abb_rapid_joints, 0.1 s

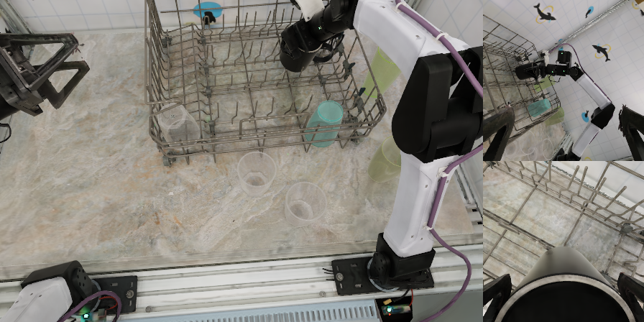R joints 8 121 107 -41 -12 -20, 535 -192 141, 52 27 -81, 52 -85 5, 95. L joints 9 54 52 0 67 -57, 273 194 375, 55 -84 -1, -43 -30 85, 96. Camera -48 -4 686, 44 -4 -90, -8 -100 0
T_ROB_R: MoveAbsJ [8.3,121.1,107.1,-41.1,-11.7,-20.5], vmax, fine, tool0;
T_ROB_R: g_MoveTo 95.4;
T_ROB_L: MoveAbsJ [9.2,53.8,51.9,0.2,66.9,-56.8], vmax, fine, tool0;
T_ROB_L: g_MoveTo 95.8;

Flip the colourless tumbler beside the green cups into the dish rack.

T_ROB_R: MoveAbsJ [7.6,118.2,110.2,-50.6,-11.9,-20.8], vmax, fine, tool0;
T_ROB_R: g_MoveTo 95.6;
